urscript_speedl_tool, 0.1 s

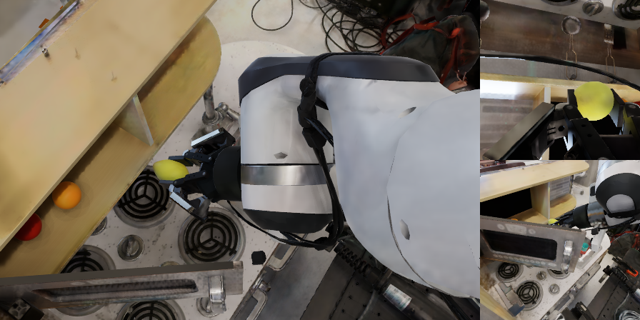R -101 697 293, -76 60 25, -30 2 -95, 36. Camera 970, 0 91 41, 100 0 0

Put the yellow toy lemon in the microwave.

speedl(in_tool([-0.095, 0.066, 0.068, 0.14, -0.16, 0.20]), a=5)
rq_move(255)
